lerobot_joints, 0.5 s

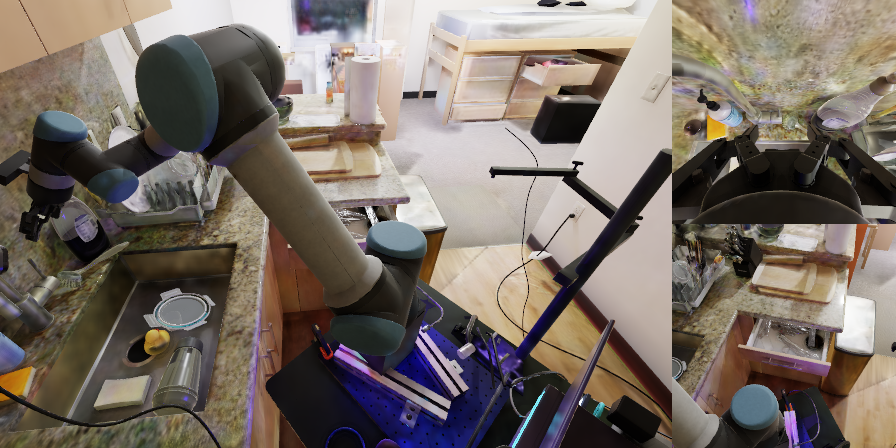R joints -154 -54 86 -154 -74 -24, 627 529 407, 34 47 -82, 81 -59 0, 76. Camera -254 386 882, 57 -51 -64, -67 -75 0
{"j1.pos": -154.1, "j2.pos": -54.0, "j3.pos": 85.7, "j4.pos": -154.0, "j5.pos": -74.2, "j6.pos": -23.5, "grip.pos": 89}

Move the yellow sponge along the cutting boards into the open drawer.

{"j1.pos": -147.6, "j2.pos": -46.0, "j3.pos": 91.4, "j4.pos": -163.5, "j5.pos": -78.5, "j6.pos": -18.5, "grip.pos": 89}
